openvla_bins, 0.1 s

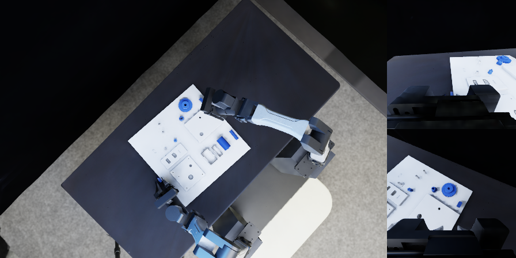R 93 -81 1364, -56 -9 82, 28 -96 9, 37. L -144 227 1392, -59 -72 36, 79 -62 4, 27. Camera 1428, 0 -8 -100

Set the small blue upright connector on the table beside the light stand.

107 133 129 129 127 127 127 128 128 128 128 128 128 96
